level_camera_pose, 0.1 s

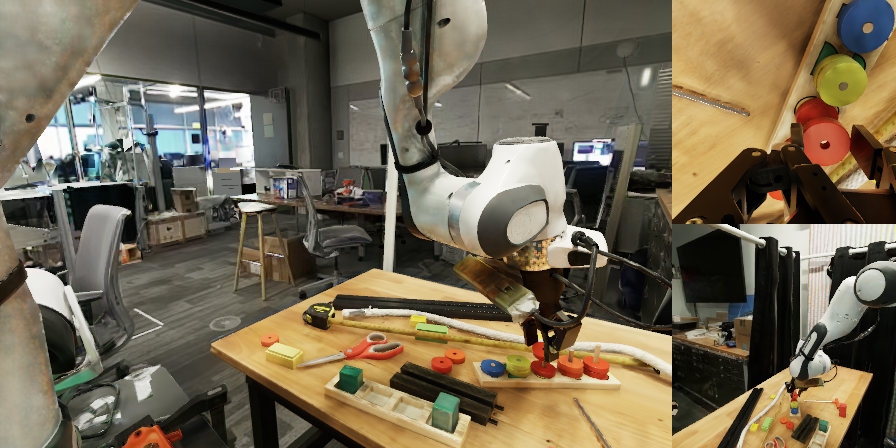R 326 326 545, 22 96 15, -24 -9 97, 35. Camera 387, 0 20 98, 100 2 0
R581581386522596515476491597035

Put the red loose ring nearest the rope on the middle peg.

R582582386522596514476491597000
